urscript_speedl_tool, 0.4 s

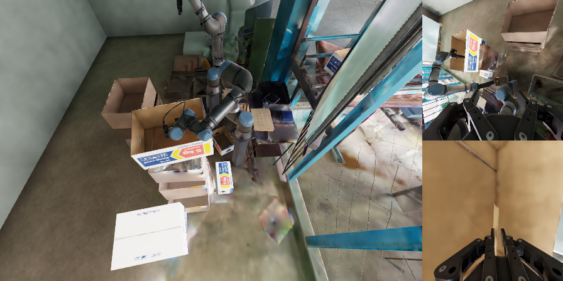R -272 1010 753, -16 69 71, -16 -73 67, 18. L -258 603 1516, -1 85 -53, -26 51 82, 88. Camera 1300, -3 85 52, 100 4 0

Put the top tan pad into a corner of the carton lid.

speedl(in_tool([0.001, -0.039, 0.021, 0.17, 0.00, -0.01]), a=5) # right
rq_move(178) # right
speedl(in_tool([0.000, 0.000, 0.000, 0.00, 0.00, 0.00]), a=5) # left
rq_move(0) # left
